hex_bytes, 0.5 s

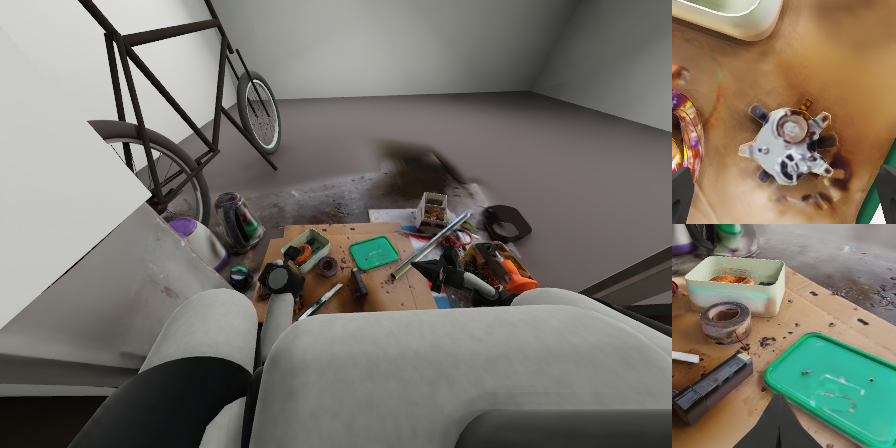R 238 531 333, -81 21 55, 57 0 82, 0. L -177 606 311, 13 95 30, 91 1 -41, 88. Base. Camera 696, -2 71 70, 100 3 0

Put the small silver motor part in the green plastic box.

8098027FD800800800FFF7868458117787F98CF002800800800
